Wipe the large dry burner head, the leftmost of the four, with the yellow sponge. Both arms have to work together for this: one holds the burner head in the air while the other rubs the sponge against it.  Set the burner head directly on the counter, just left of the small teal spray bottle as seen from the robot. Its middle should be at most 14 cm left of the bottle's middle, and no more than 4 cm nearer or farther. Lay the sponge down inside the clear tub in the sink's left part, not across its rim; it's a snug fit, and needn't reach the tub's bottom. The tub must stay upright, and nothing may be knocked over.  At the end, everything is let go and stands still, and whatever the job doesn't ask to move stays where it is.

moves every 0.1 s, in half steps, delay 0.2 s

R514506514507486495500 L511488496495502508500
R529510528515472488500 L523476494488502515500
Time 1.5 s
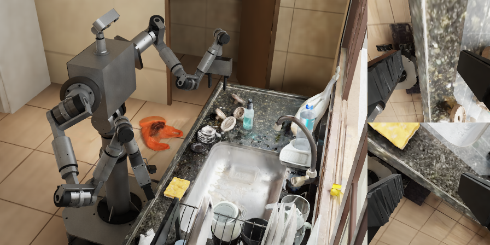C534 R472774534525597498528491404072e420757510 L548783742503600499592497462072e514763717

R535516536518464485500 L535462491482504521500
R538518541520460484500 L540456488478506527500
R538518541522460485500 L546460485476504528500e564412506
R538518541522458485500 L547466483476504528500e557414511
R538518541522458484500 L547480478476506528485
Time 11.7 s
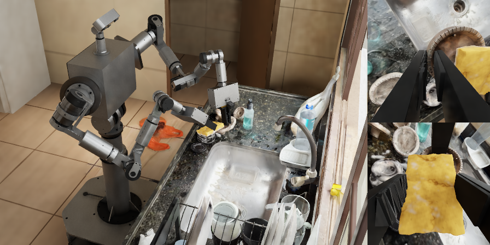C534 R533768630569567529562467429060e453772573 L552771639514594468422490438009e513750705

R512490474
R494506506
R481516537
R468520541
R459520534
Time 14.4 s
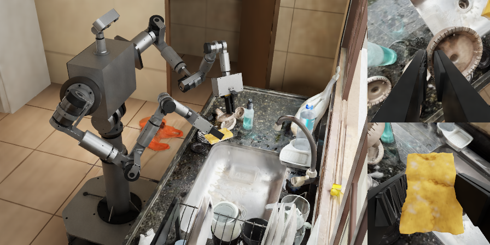C534 R542770617574566514534482408060e452773575 L559768660514591461417489445009e522756721

R528540488518534504490e500500506 L531482614489512493492
R526546489517534505490 L537482614489512493492
R525548487517536506490 L545484611489512493492
R525554493519536506490 L571490585487512494492
R526562490519536506490e506494506 L596498559485514493492
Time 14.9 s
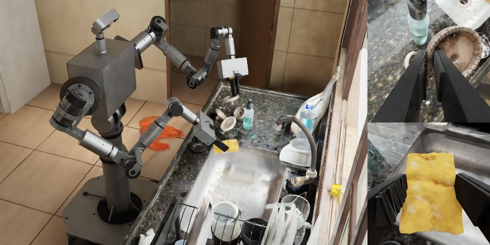C534 R550782613573569500499500400060e450774580 L568763691514585450410490457009e529761741

R524564491515526505490e510494492 L607508525487514494492
R526562489508520504490 L613516495490512495492
R521562492505512502490 L591548486492508496492
R516558496 L566580489495506498492
R511554494e501504480 L532584495
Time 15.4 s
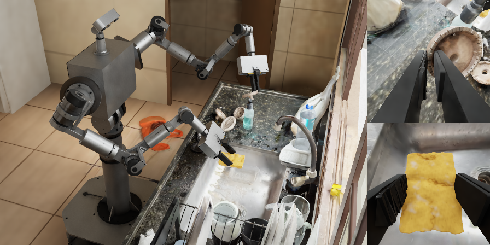C534 R557798610569572490472513405060e451773583 L595765699512577438405492471009e535757755

R511550494e504502477 L507576502
R507526495 L501544502
R501504497 L498512501e495508491
Le498502488
hold
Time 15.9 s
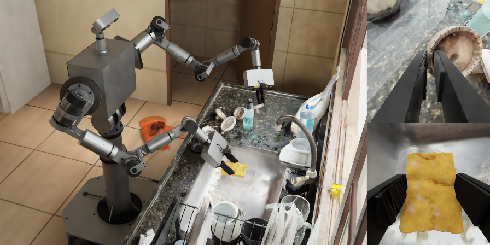C534 R559809609568573490472514405060e450774580 L601782699511577437404491472009e532761757

hold
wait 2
R522500509 L499508503
R544502516 L499518503
R550500516501502502490 L501516502
R549498518 L499516503
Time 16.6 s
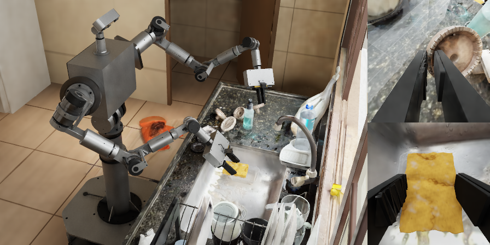C534 R563810610568573490472513405060e452772581 L601782698512576436404492473009e532761756

R537504514 L498514501
R522512509 L498512501
R510516505 L500508500
R503516501 L500508500
R500520500 L500508500
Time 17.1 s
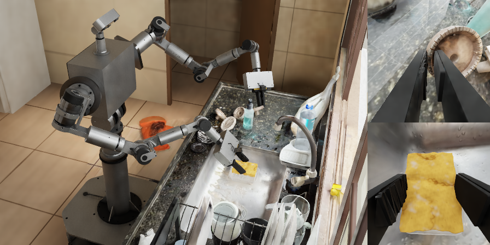C534 R572812613567573490471514405060e460764586 L601786699512576436404492473009e531763756

R500520500 L500508500
R498510501 L500504500
hold
R500500500501500502514 L500502500500500500522
R500500500501498502513 L500502500500500500522
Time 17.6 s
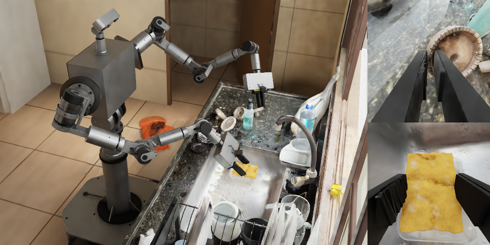C534 R573815613568573490471514405060e460764586 L601787699512576436404492473009e530763756

R499502498500500500505 L498500501500500500506
hold
hold
hold
hold
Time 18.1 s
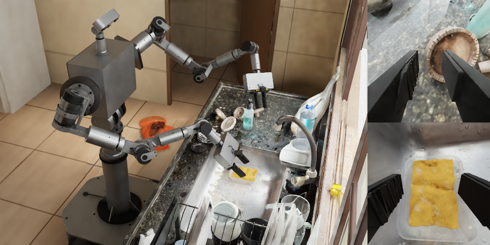C534 R573815613567573490471514405073e459764586 L601787699512576436404492473030e530763756

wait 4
R497476499 L498486511
R492452496 L496470525
R479432490 L498452529
R467418484 L498440529
R461416480 L498430524
R461416480 L497424522
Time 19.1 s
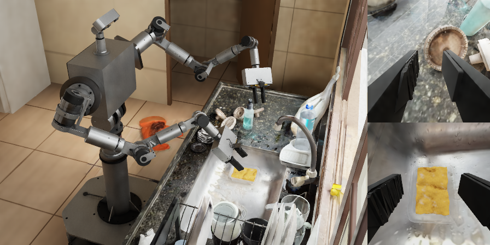C534 R569803613567574490471514405073e459765585 L600781704511577437404491473030e532761758

R469430484 L499436520
R474446488 L499450515
R487472494 L500474506
R499494498 L503492501
hold
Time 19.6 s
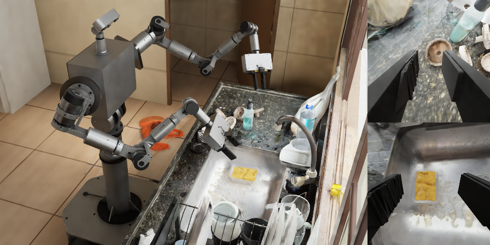C534 R560786609567573490471514405073e459766581 L599765709511576437404492473030e537754760

hold
hold
hold
hold
hold
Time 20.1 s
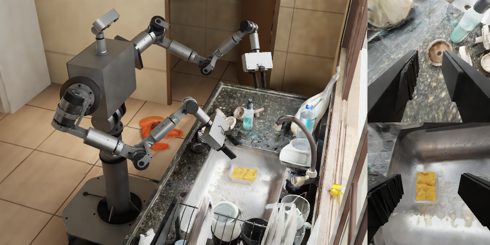C534 R560785609567573490471514405073e459766581 L599765710512576437404492472030e537754760

hold
hold
hold
hold
hold
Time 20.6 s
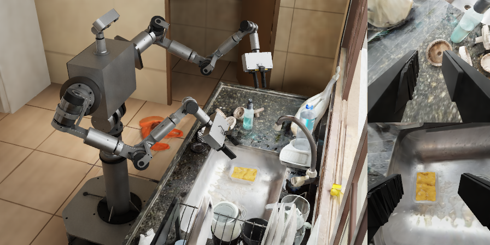C534 R560785609567573490471514405073e459766581 L599765710512576437404492472030e537754760

hold
hold
hold
hold
hold
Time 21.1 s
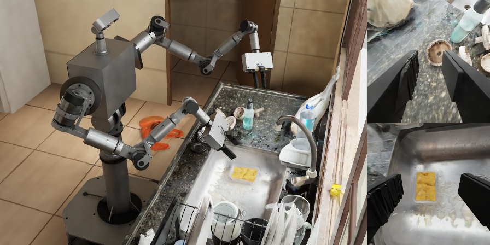C534 R560785609567573490471514405073e459766581 L599765710512576437404492472030e537754760

done
